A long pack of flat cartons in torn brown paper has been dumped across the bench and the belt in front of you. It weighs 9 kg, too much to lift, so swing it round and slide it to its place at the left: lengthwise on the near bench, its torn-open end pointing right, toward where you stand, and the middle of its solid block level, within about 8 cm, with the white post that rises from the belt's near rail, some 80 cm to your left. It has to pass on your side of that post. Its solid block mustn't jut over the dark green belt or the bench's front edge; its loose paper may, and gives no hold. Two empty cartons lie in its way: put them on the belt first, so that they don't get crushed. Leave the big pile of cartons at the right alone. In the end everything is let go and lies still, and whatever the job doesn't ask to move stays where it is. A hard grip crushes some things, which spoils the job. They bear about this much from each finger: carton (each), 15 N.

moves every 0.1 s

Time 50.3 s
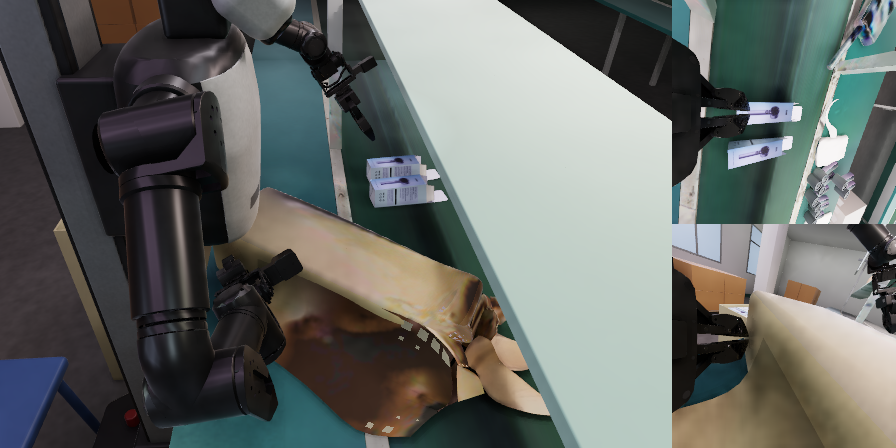C536 R436693476473539588544586475003e454628342 L526679606556582489516476404003e428579582

R510490513503504498500
R511489513503504498500
R512488514504505498500
R513487515504505498500
R513486516504505498500
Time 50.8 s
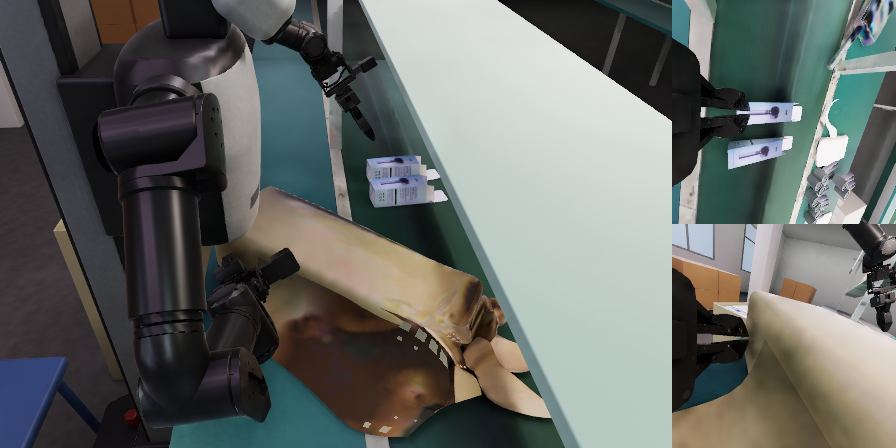C536 R437693478477539589544586473003e453628342 L526679606556582489516476404003e428579582

R514485516504505498500
R514485517505505498500
R514484518505504498500
R514485518505504498500
R514487518505504498500
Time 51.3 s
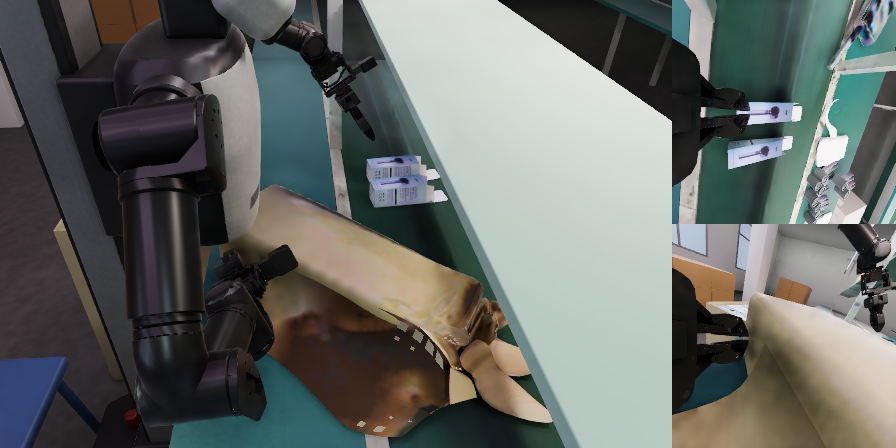C536 R438692481481538590544586473004e452630344 L526679606556582489516476404003e428579582

R514487517505505498500
R515488516504505497500
R515489516504504497500
R515489517504504497500
R515490516504504497500
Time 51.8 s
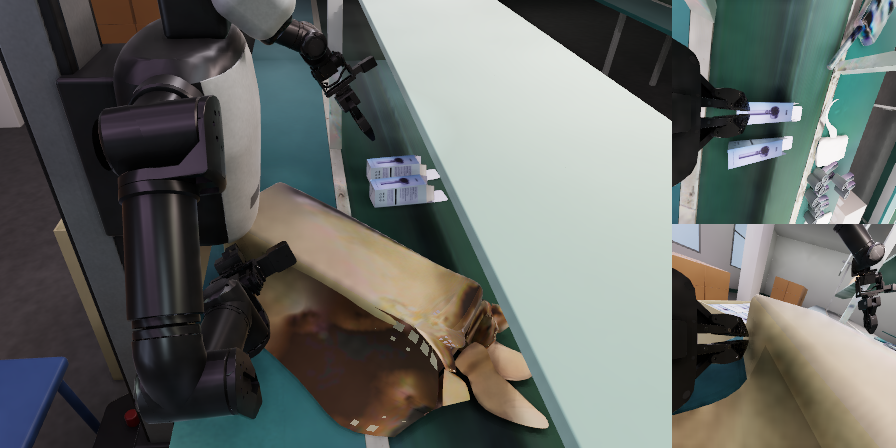C536 R439692485485537592545585473004e450632346 L526679606556582489516476404003e428579582

R515490515504504497500
R515490514504505497500
R516490514504505497500
R516490514504504497500
R516490514503504497500
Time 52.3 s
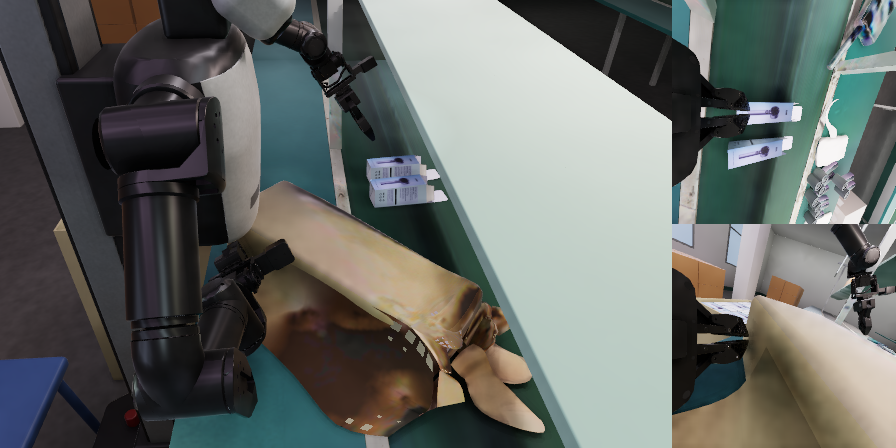C536 R440691488489536593546585473004e449633348 L526679606556582489516476404003e428579582

R516490515503505497500
R517490515504505497500
R517490513504505497500
R517490513504505497500
R517491514503505497500
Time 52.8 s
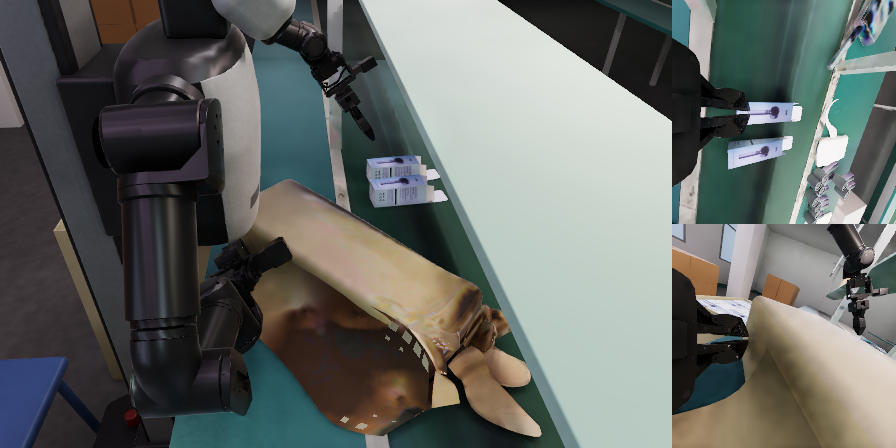C536 R441691490493535593546584472003e447635349 L526679606556582489516476404003e428579582

R517490514503504497500
R520491517503505496500e499506509
R518492517503505497500
R525490527504507495500e498512517
R519491521504505496500
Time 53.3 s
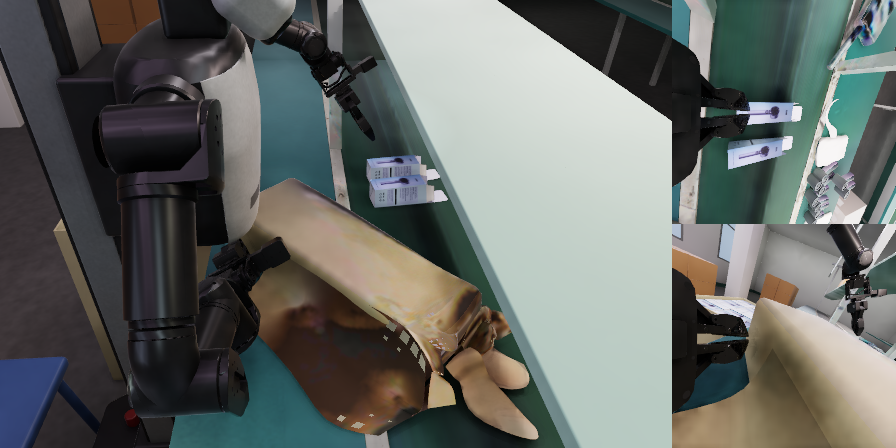C536 R441691491495534594547584472003e446635349 L526679606556582489516476404003e428579582

R527492530504507495500e497513520
R500500500500500500500
R500500500500500500500
R498501496
R496503495
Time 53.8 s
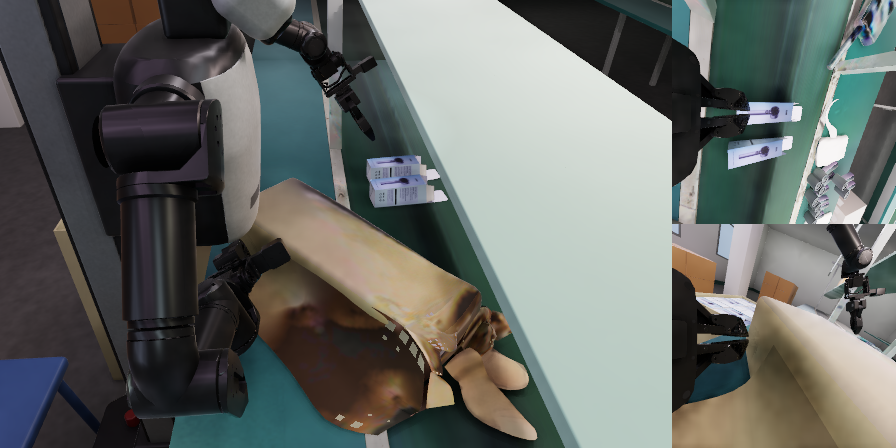C536 R441692490495535593547583471003e446634349 L526679606556582489516476404003e428579582

R497501500
R497501500
R498500501
R500500504500500500500
R502500507
R503501508501501499500
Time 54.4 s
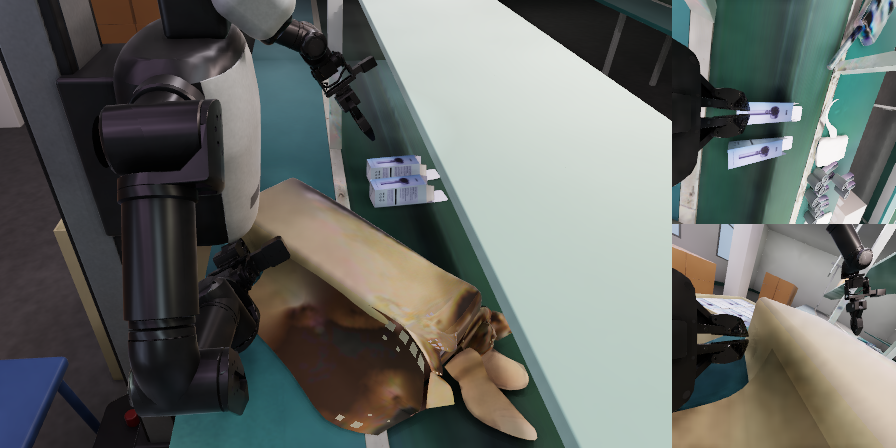C536 R441691492495535594547583472003e446635350 L526679606556582489516476404003e428579582

R504501507
R504501507
R504501507500501499500
R506501508
R508499508501502499500
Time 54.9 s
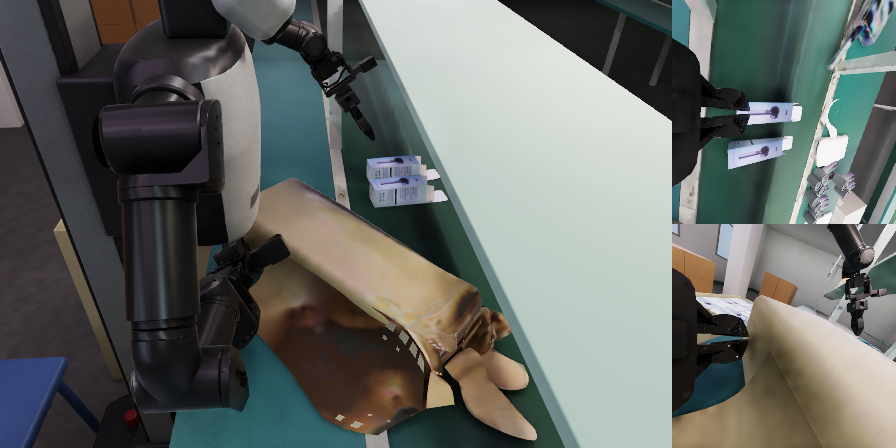C536 R441692494495534594547583472003e446637352 L526679606556582489516476404003e428579582

R512497508502503498500e500503505
R512497510501503498500
R514494509502503498500
R516493509502503498500
R517492508502503497500
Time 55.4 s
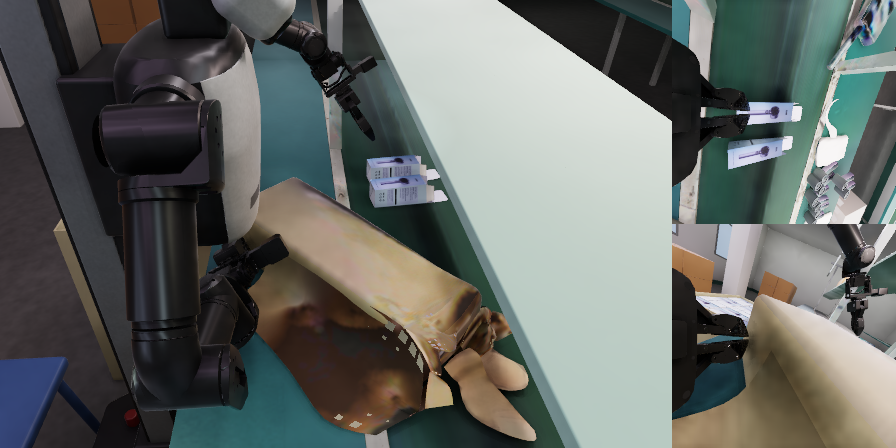C536 R440693495496535594547583471003e445638354 L526679606556582489516476404003e428579582

R518491509502504497500
R519490509503504497500
R520489510503504497500
R521489510503504497500
R522488511504504497500
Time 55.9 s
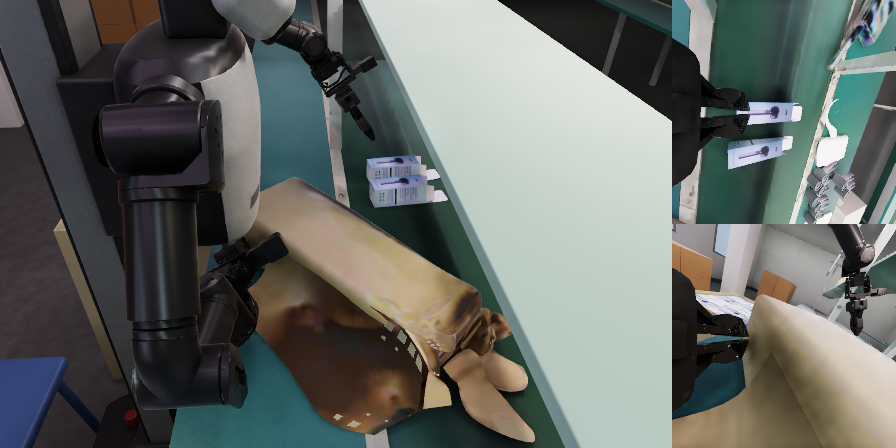C536 R441693496497535594548583471003e445638354 L526679606556582489516476404003e428579582

R522487511504504497500
R523487511504505497500
R523487512504505497500
R523487513504505496500
R524487513504505496500
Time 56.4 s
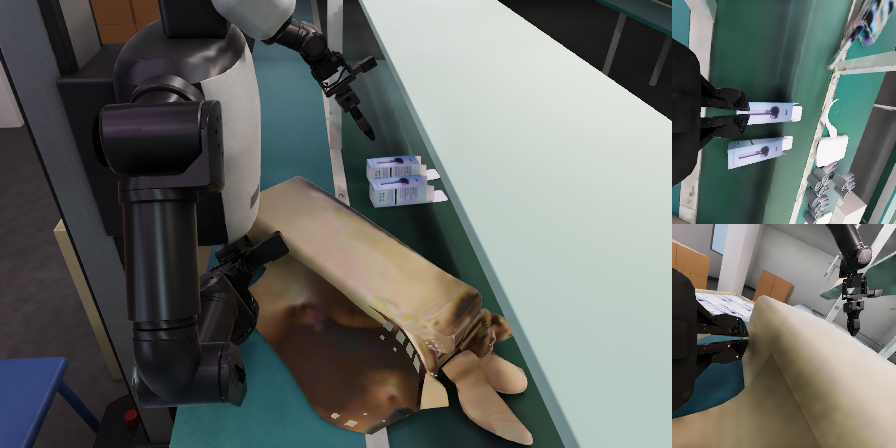C536 R442693498499534594549582471003e445639356 L526679606556582489516476404003e428579582

R523488512504505497500
R523488512504505497500
R522488511503506496500
R522487511503506496500
R522488512504505497500
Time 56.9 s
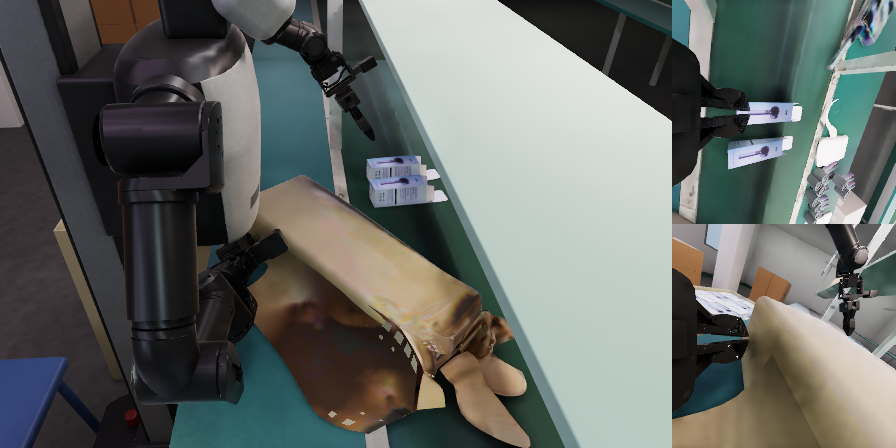C536 R444692500503533594550581470003e444640357 L526679606556582489516476404003e428579582

R522488513504505497500
R522488512504505496500
R522488511503505496500
R521488510503504497500
R521488510503504497500
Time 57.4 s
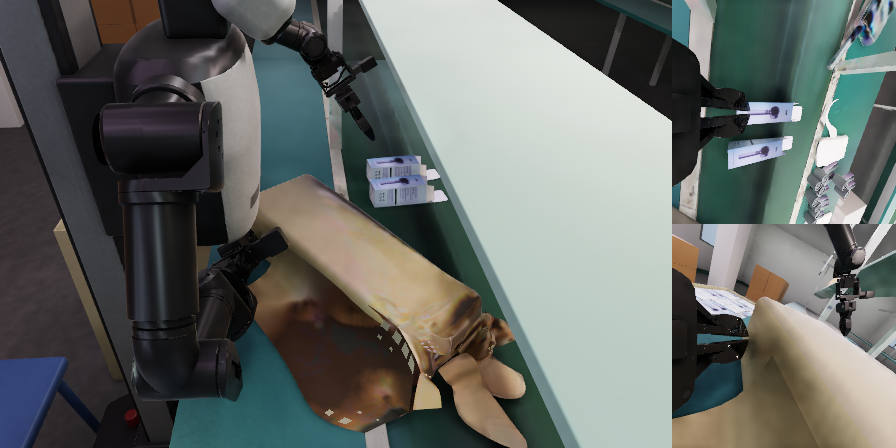C536 R445692502506532594551581469003e443641359 L526679606556582489516476404003e428579582

R521488510504504497500
R521488509503504497500
R521488509503505497500
R521488510503505497500
R521488509504505497500
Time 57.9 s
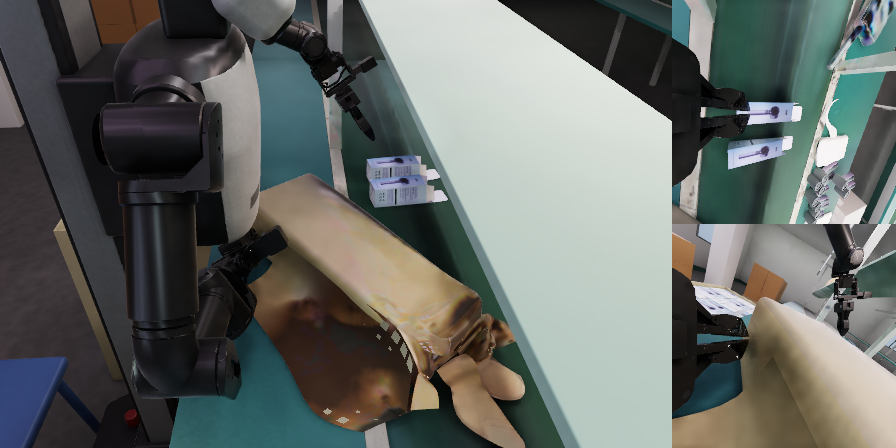C536 R446692504508532594551580469003e442641361 L526679606556582489516476404003e428579582

R521488509503504497500
R521488510503504497500
R521488509503504497500
R521488508503504497500
R521488509503505497500
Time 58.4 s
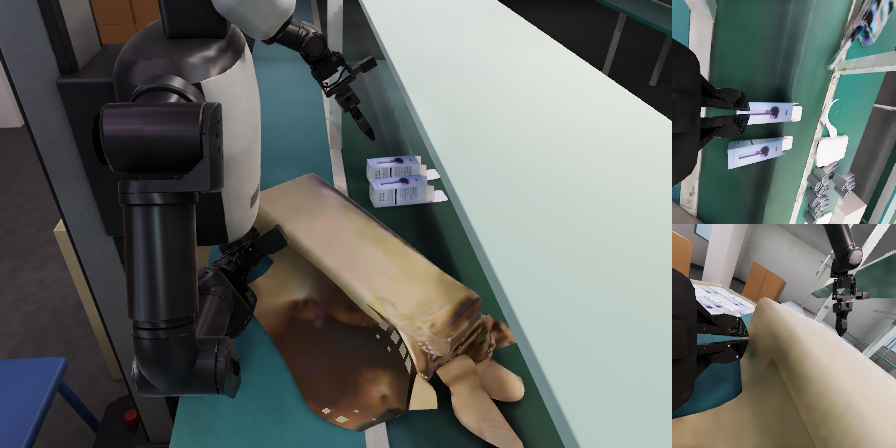C536 R447692505509532594552580468003e442642361 L526679606556582489516476404003e428579582

R521488508503505498500
R519488507503504498500
R519489506503503498500
R519489506503503498500
R500500500500500500500
hold
R501499500
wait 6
R499499495
R497498490501501501500
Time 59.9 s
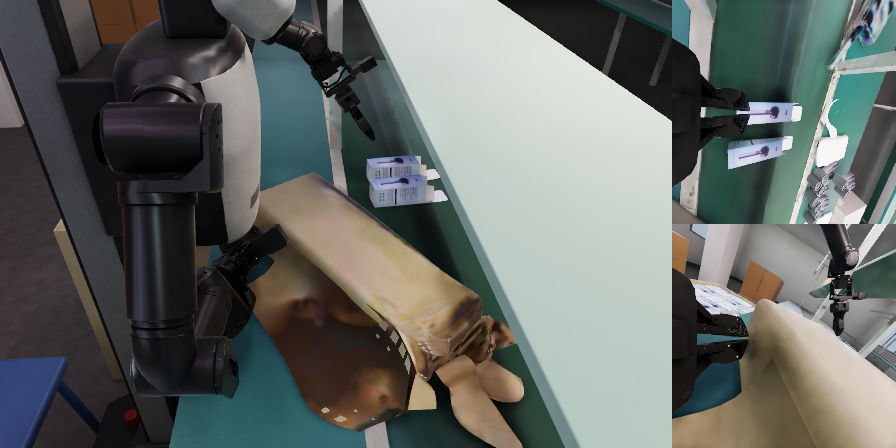C536 R448691504511531595551580468003e441642361 L526679606556582489516476404003e428579582

R494500486501500502500
R490501485500500503500
R491501485500500503500
R491501489
R492501489500499502500
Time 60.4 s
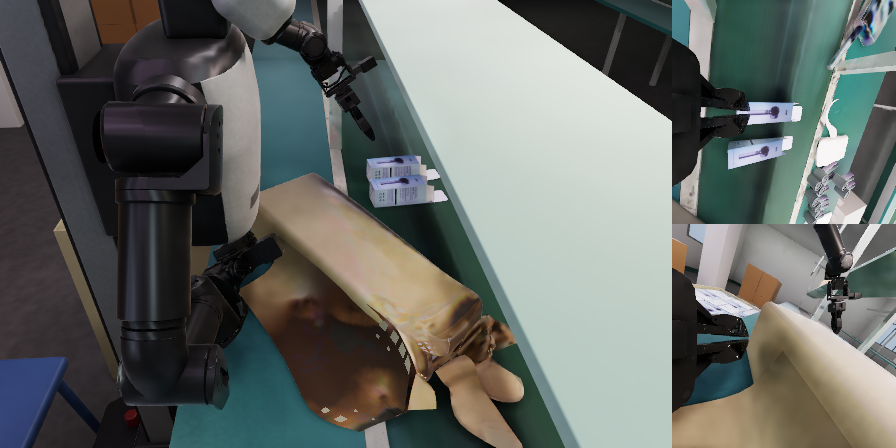C536 R446691498511530595549582469003e440639356 L526679606556582489516476404003e428579582

R492499487
R492501485501500502500
R491501485
R491502487500499502500
R492501487
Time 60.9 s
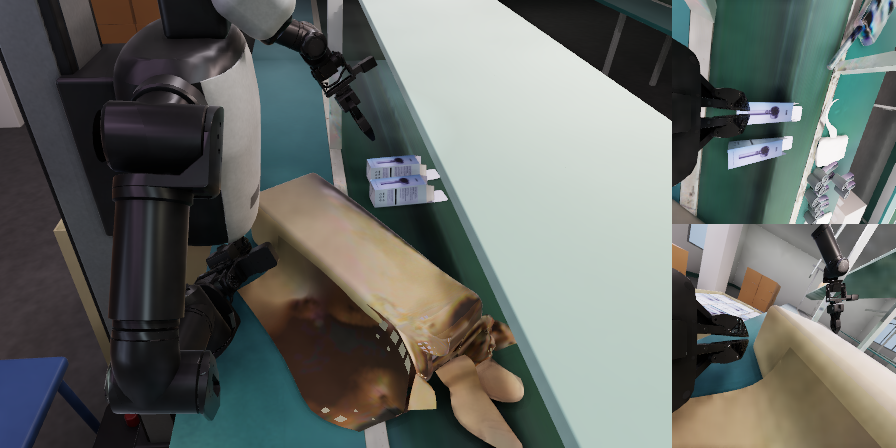C536 R443690491511528595547583470003e439636350 L526679606556582489516476404003e428579582

R495500486500498502500
R493501484499498503500
R495500485
R494500485500498502500
R495500488
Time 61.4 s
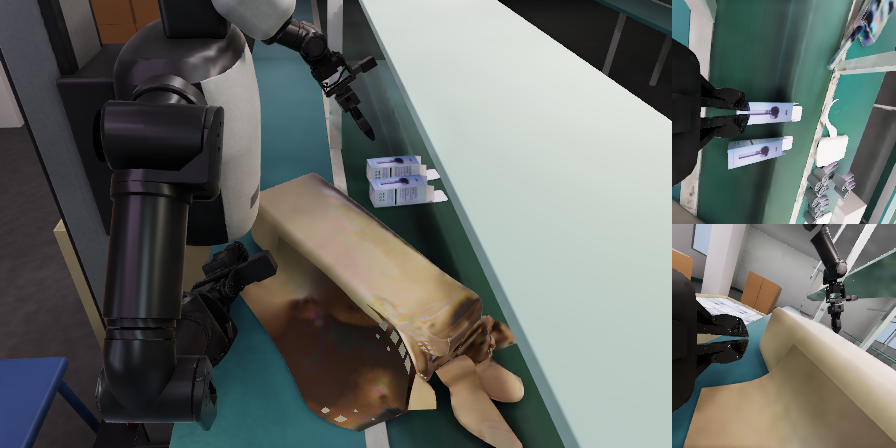C536 R442689484508529596545585471003e439632345 L526679606556582489516476404003e428579582

R496501488500498501500
R497499487500498501500
R497501484499498502500
R497501485499497502500
R497501485499497501500
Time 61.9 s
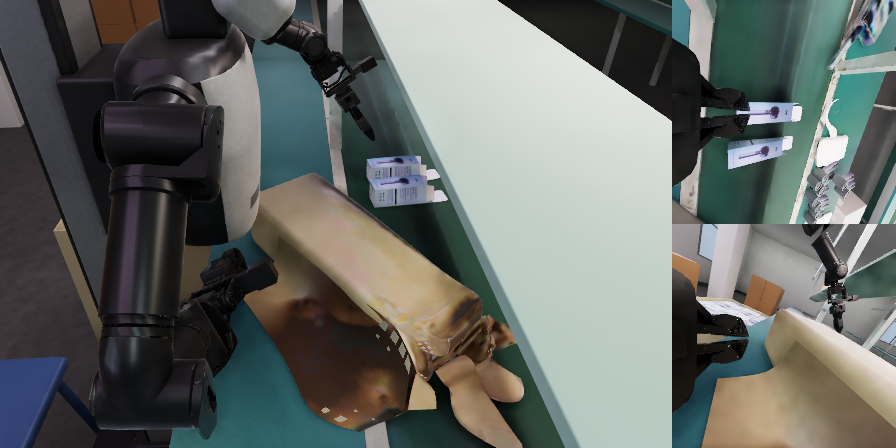C536 R441688478505529596544585472003e441627340 L526679606556582489516476404003e428579582

R498500484499497501500
R497501489
R498501490
R497499487500498502500
R497500484499497502500
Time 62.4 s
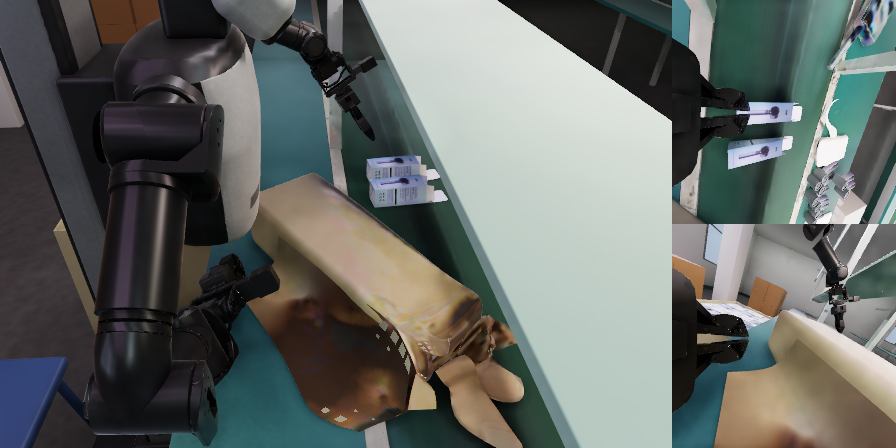C536 R441688472501529596543586473003e442623336 L526679606556582489516476404003e428579582

R498501484499497501500
R498500485499497501500
R498501484499497502500
R498500488
R499501488499498501500
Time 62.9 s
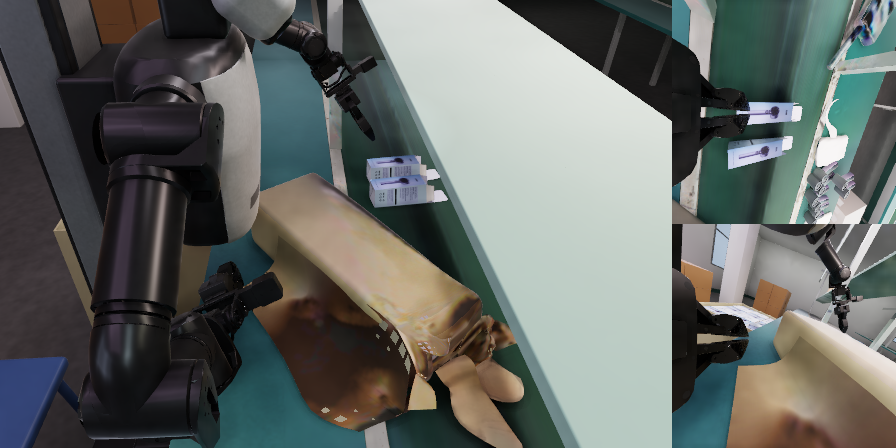C536 R440687465497530595543587474003e444618332 L526679606556582489516476404003e428579582

R499499487499497501500
R500499484499496501500
R501499484499497501500
R502500484498497500500
R500499485498497501500
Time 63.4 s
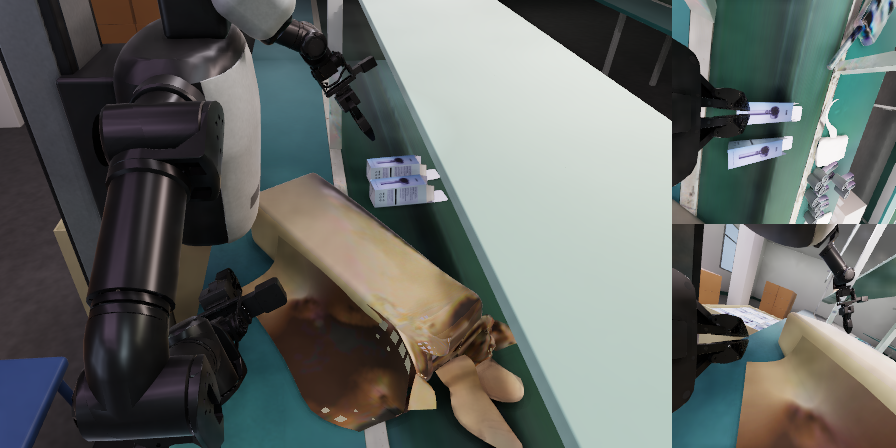C536 R440686458492531595543587475003e446612328 L526679606556582489516476404003e428579582

R501499487
R501499487499497501500
R501499486499496501500
R504498485499497500500
R502499484498497500500
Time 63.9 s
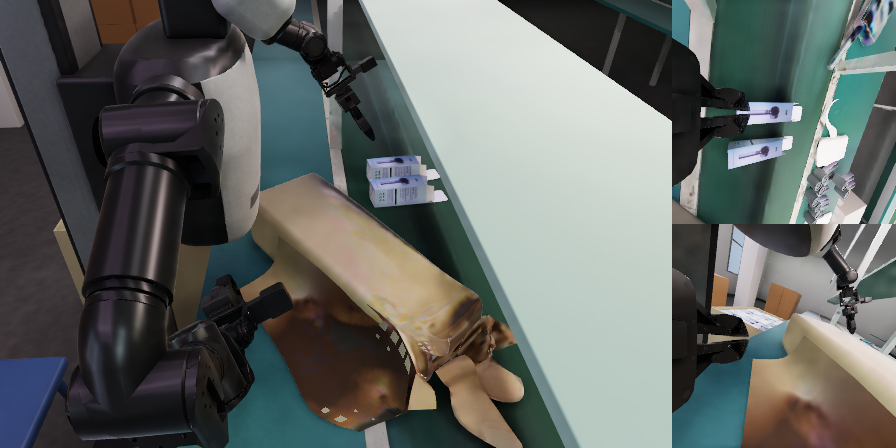C536 R441685451487532594543587476003e447606325 L526679606556582489516476404003e428579582

R501499484498496501500
R502498485499496501500
R504498486499497500500
R503499485498497501500
R502498485498497501500
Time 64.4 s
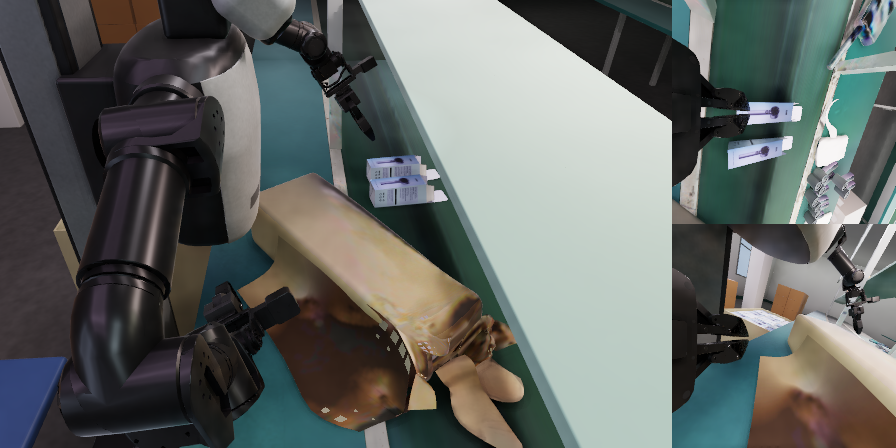C536 R441683444481534592543587477003e449600322 L526679606556582489516476404003e428579582

R504498485498497500500
R503498485498497501500
R503498484498496501500
R503497484498496500500
R504497485499497500500
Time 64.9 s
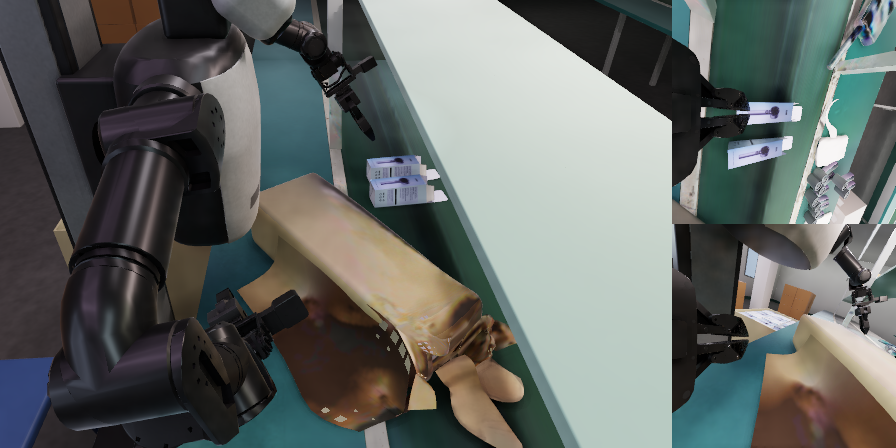C536 R443681437476536590544587477003e449593320 L526679606556582489516476404003e428579582

R504497486498497500500
R505499485497497500500
R506497485498496500500
R505497485498496500500
R506497486498497500500
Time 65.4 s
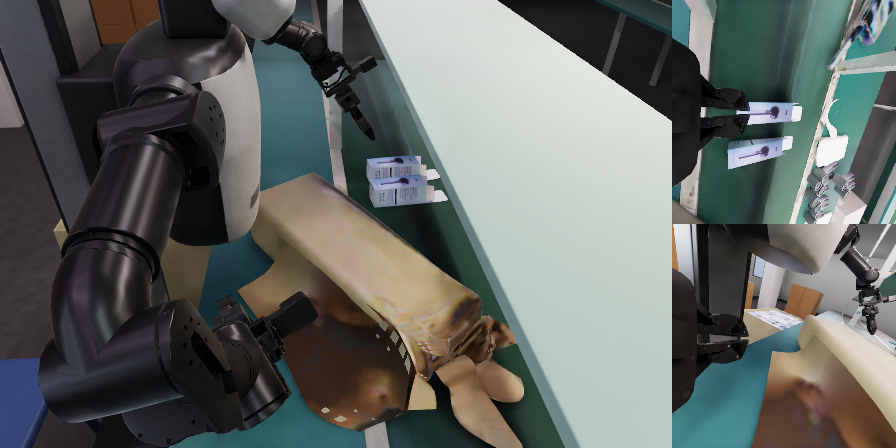C536 R444680430471539587546586477003e450588319 L526679606556582489516476404003e428579582

R505497486498497501500
R505497486498496500500
R506496486498496500500
R507496486498496500500
R508497487498497499500
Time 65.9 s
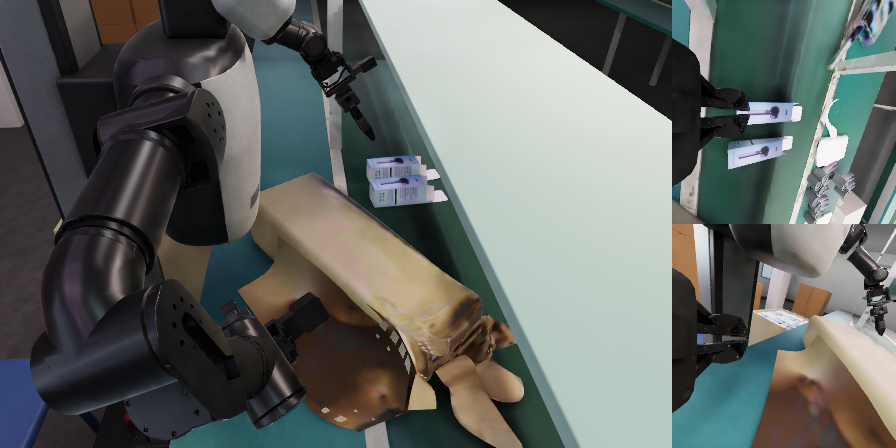C536 R447678423465541584547585478003e450583318 L526679606556582489516476404003e428579582

R508496487498496499500
R506496486497496500500
R508496486497496499500
R507496487498496499500
R508496487498496499500
